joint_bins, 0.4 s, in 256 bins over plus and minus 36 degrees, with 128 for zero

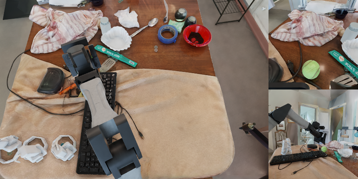R joints 6 132 105 -4 1 1, 625 61 110, 86 7 -51, 8 -100 -1, 74. Camera 155 -3 767, 38 -14 -91, -35 -94 0

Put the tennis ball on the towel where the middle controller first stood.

128 129 129 126 127 129 254
